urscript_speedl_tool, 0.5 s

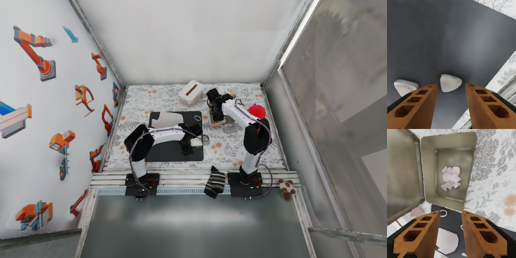R 137 820 545, 7 95 32, 17 30 -94, 34. L -59 928 358, -2 100 -1, 32 0 -95, 46. Camera 954, -1 88 48, 100 2 0

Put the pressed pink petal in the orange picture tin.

speedl(in_tool([-0.255, 0.038, -0.005, -0.17, -0.28, -1.21]), a=5) # right
rq_move(166) # right
speedl(in_tool([-0.173, -0.208, -0.018, -0.01, 0.00, -0.65]), a=5) # left
rq_move(137) # left
